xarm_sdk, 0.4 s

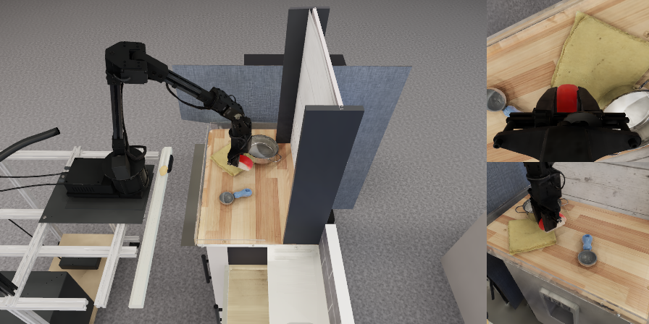R 276 66 51, -4 -1 -100, 38 93 -2, 23. Camera 308 -563 747, -1 66 -75, 100 2 0
arm.set_servo_cartesian([275.5, 66.3, 50.6, -178.7, -1.9, 157.7])
arm.set_gripper_position(343)

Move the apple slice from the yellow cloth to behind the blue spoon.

arm.set_servo_cartesian([320.7, 2.5, 80.4, -179.5, -0.4, 156.6])
arm.set_gripper_position(0)
